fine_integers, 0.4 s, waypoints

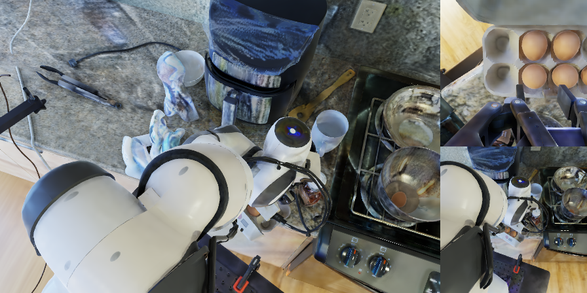R 357 -48 70, 0 1 -100, 27 96 1, 42. Camera 9 -141 1040, 35 25 -90, 59 -81 0
35741,-4826,7037,4326,31089,192,4194

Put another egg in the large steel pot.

36180,-4884,1908,4408,31062,-80,4174
